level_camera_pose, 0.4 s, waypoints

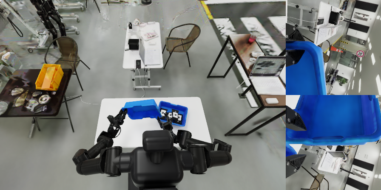R 137 1217 568, -28 26 92, 90 -26 35, 52. L -193 1216 640, 37 10 92, 90 -30 -32, 16. Camera 1540, -2 84 54, 100 2 0
R534804392472526592590474535052 L452804410537510592590470468016

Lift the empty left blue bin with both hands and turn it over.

R541799394447530579578481559073 L452804410537510593590470468000
